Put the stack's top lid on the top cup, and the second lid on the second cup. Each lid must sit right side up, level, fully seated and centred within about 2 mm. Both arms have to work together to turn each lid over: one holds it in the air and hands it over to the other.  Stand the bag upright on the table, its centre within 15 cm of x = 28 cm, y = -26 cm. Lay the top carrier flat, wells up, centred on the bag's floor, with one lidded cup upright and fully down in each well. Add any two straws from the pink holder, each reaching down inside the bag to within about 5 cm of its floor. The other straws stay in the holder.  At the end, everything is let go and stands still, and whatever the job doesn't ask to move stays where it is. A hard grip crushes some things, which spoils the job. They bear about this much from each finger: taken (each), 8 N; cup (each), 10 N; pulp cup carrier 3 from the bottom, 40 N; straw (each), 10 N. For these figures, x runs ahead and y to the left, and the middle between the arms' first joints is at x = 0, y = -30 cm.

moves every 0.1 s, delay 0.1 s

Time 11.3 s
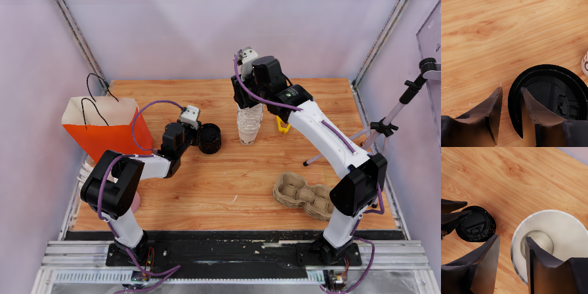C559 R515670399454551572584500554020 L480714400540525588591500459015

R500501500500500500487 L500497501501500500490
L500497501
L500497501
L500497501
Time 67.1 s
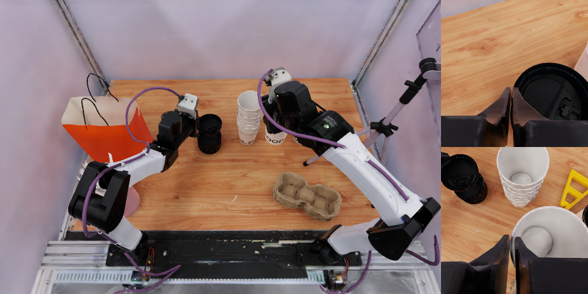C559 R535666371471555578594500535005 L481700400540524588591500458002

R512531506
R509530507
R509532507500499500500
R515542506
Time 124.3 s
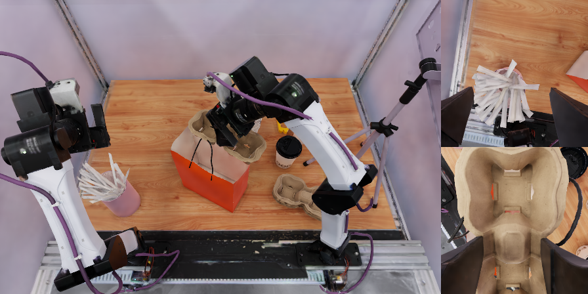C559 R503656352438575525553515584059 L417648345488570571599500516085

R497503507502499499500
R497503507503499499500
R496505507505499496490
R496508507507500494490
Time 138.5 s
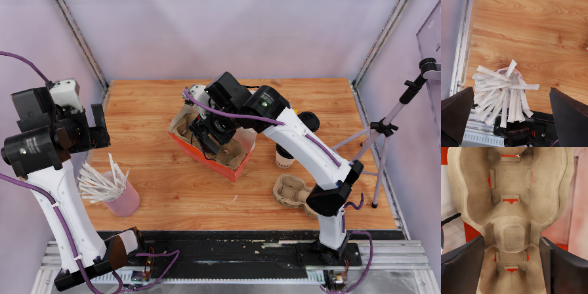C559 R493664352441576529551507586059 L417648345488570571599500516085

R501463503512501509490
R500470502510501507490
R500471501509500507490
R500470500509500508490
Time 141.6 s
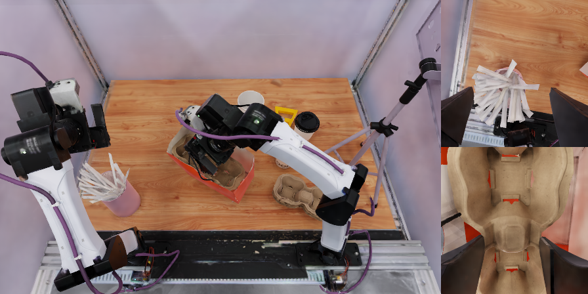C559 R492673339448583521553512584059 L417648345488570571599500516085

R498497486496500506490
R498497487496500506490
R499499487496500505490
R499498488496499504490
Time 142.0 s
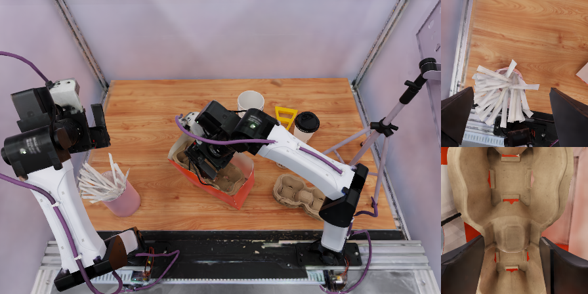C559 R491678337448584518554515583059 L417648345488570571599500516085

R499495489497499505490
R499494488497499504490
R500495488497499504490
R500496488496500504490
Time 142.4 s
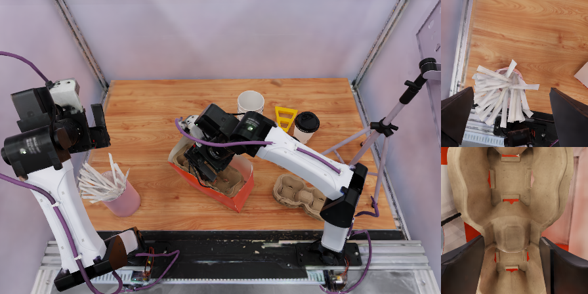C559 R491680337449584517553516583059 L417648345488570571599500516085

R500497488496500504490
R500494488496500504490
R500490489497500504490
R500488490498499505490
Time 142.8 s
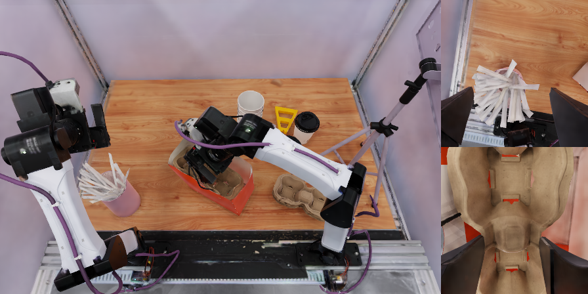C559 R491682336449585515554517583059 L417648345488570571599500516085

R501488490498499504490
R501488490498499504490
R502489490498500504490
R502489491499500504490
R502492494
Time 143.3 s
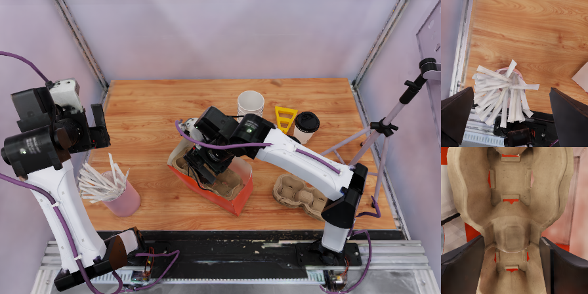C559 R491681335447584514553519583059 L417648345488570571599500516085

R500497497
R499502500
R499505501
R499505502
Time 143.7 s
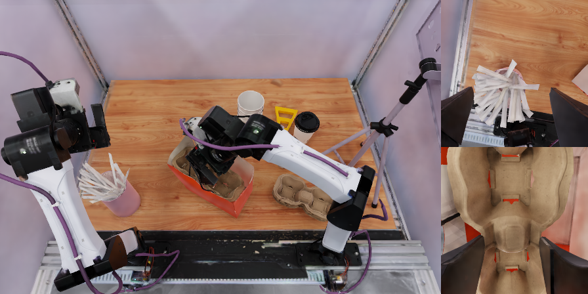C559 R491678333445582514552521583059 L417648345488570571599500516085

R499504502
R499504502
R499503501
R499503501
R499503501
R499503501
R499503501
R499507501
R500510501
R500515501500501499490
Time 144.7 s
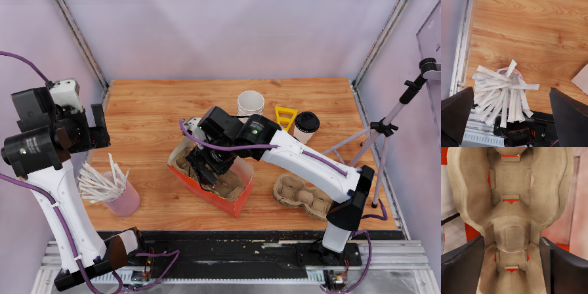C559 R491680333446583514552521583059 L417648345488570571599500516085

R500517501500502500490
R502514505503502500490
R504509508505503500490
R508501513509502499490
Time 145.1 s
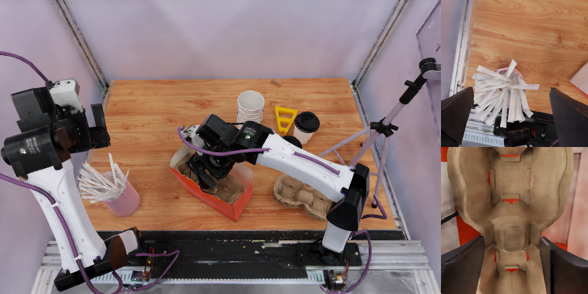C559 R491689333449585512554520582059 L417648345488570571599500516085

R511496517511502498490
R514494519513501497490
R516494520514501496490
R516494518512500497490
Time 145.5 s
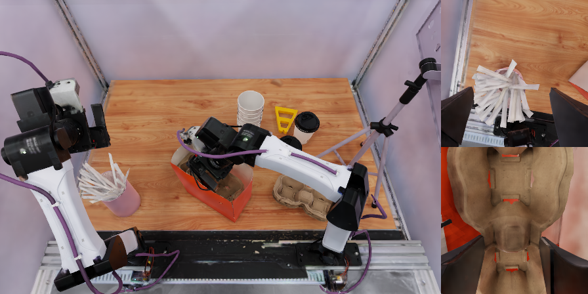C559 R492691336452586518555513582059 L417648345488570571599500516085

R515494515511500498490
R513494513509500498490
R513495512509501499490
R512494512508501499490
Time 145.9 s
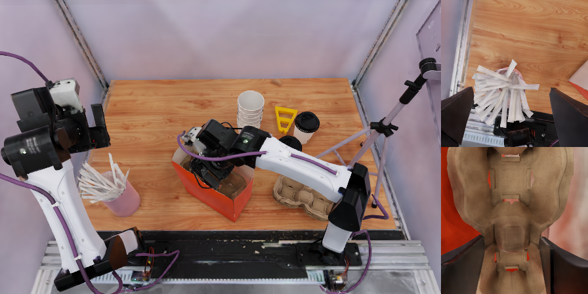C559 R494693338454586522554507584059 L417648345488570571599500516085

R512496511508501499490
R512495511507501499490
R511494510507501500490
R510491509506501500490
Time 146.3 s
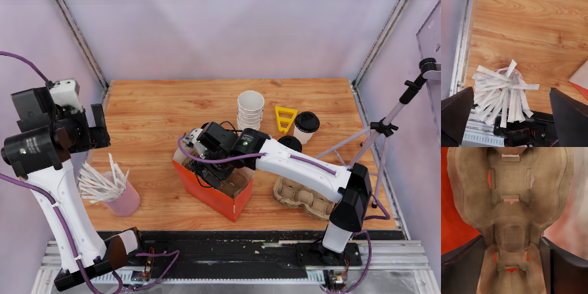C559 R495696339456586524554504584059 L417648345488570571599500516085

R509489508506501501490
R509487508505501501490
R509487507505501501490
R509488507505501501490
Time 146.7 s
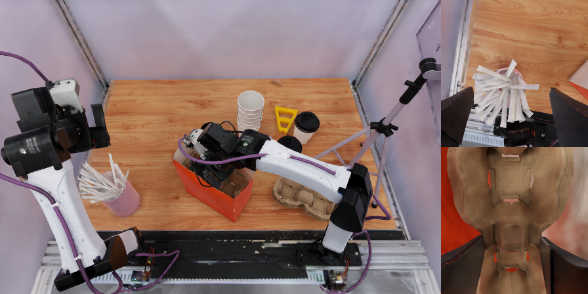C559 R495696340456586525554503584059 L417648345488570571599500516085

R508489506504501501490
R505493504
R502499502
R500503500
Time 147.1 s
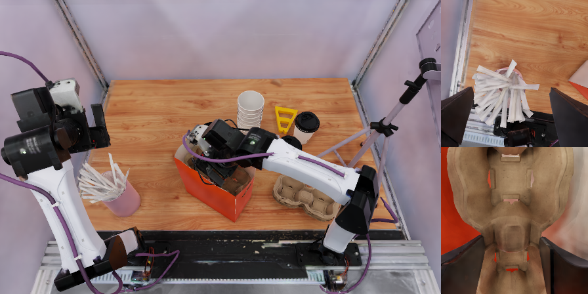C559 R497692342454584529555500584059 L417648345488570571599500516085

R500503500
R500503500
R500503500
R500503500
R500503500
R500503500
R500503499
R500503499
R499509499498501498490
R498515497498501496490
R497526496496502495490
R496535495496503493490
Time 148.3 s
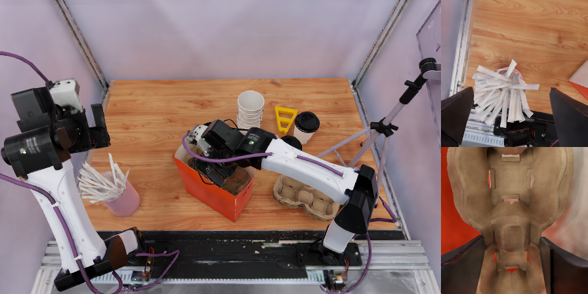C559 R497694342456585529555500584059 L417648345488570571599500516085

R497543496496503494490
R495546497497502496490
R494533496
R491531498499501500490
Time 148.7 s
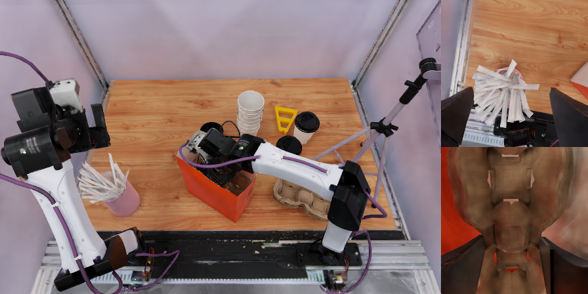C559 R499709341465590525556499583059 L417648345488570571599500516085

R489531499499501501490
R490528498
R492531497499501500490
R492527497499501501490
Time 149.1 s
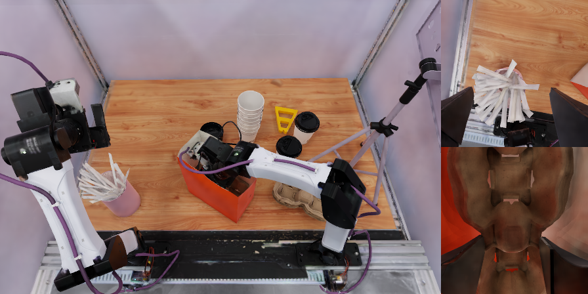C559 R499716341466591524556499583059 L417648345488570571599500516085

R491521497
R491520497
R492518497
R492515497500501501490
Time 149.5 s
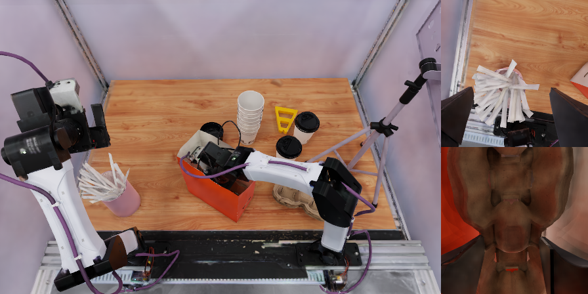C559 R498723341467591524557499582059 L417648345488570571599500516085

R493514496
R493512496
R494512496
R495511496
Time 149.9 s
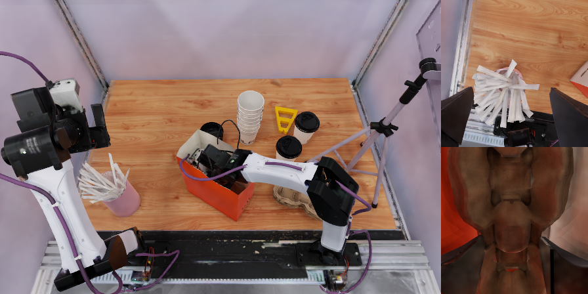C559 R498727342467591524557499582059 L417648345488570571599500516085

R495512496
R496512495
R496510495
R497509494
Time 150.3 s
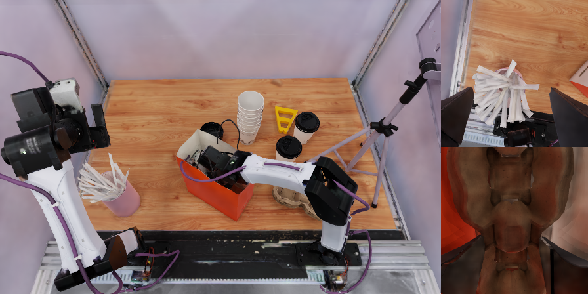C559 R497728342466591525557499582059 L417648345488570571599500516085

R497509494
R497508494
R497508494
R497508494
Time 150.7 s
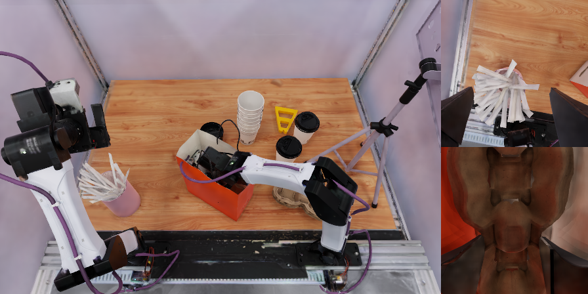C559 R497728342467591526557498582059 L417648345488570571599500516085

R497508494
R497508494497500500490
R498508494497500500490
R498508494497500500490
R498508495
R498508495
R498508495
R498508495
R498508495
R498508495
R498508495
R501507496
R503506497499500499490
R503506497499500499514
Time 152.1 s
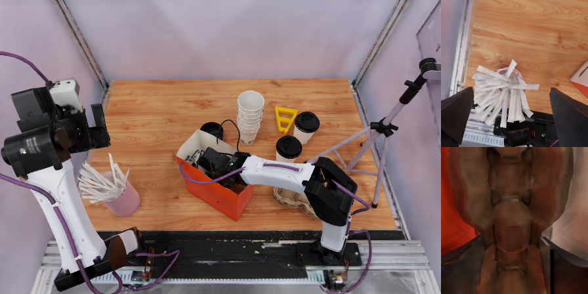C559 R497728342467591526557497582059 L417648345488570571599500516085

R503506497499500499505
R502506497
R501498499
R499493500
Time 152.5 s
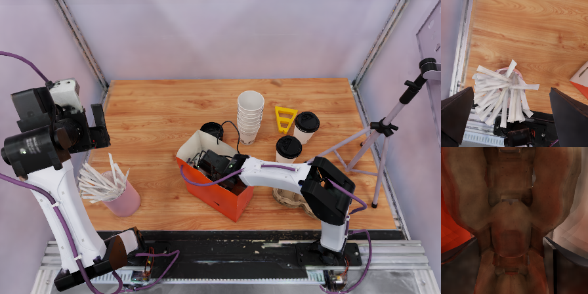C559 R498732341469592525558497582063 L417648345488570571599500516085

R498492500
R499492500
R499487500
R499481500
R499476500
R498471501
